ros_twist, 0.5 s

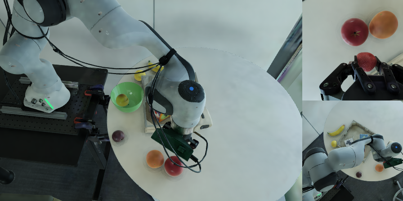R 620 -240 88, -1 -1 -100, -87 49 0, 44. Camera 558 -606 872, -7 58 -81, 99 11 0

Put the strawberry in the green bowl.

twist: {linear: {x: -0.037, y: 0.037, z: 0.014}, angular: {x: 0.03, y: -0.01, z: -0.12}}
gripper: {position: 0.004}
